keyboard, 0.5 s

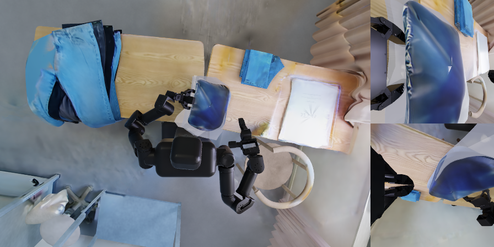R 369 1449 -171, -14 64 76, -11 -77 63, 0. L 67 1586 -46, 64 75 -15, -25 1 -97, 94. Camera 1600, 0 99 -13, 100 0 0

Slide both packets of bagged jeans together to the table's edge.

L> d50 r1 s24 k1 e2 l2
